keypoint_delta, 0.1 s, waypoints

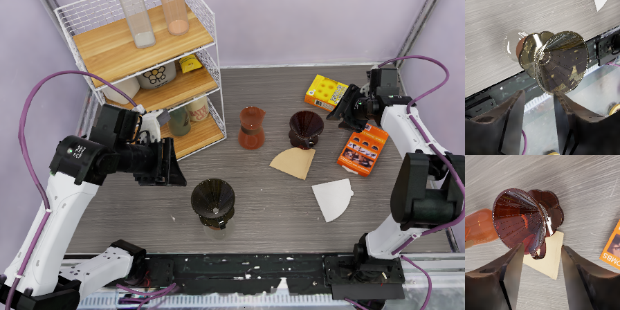R 271 817 581, -26 76 59, 83 49 -27, 42. L -156 683 332, 54 78 32, 84 -48 -25, 30. Camera 958, -3 87 50, 100 4 0

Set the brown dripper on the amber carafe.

R490521509504500501496496503 L498500501506497497499501500
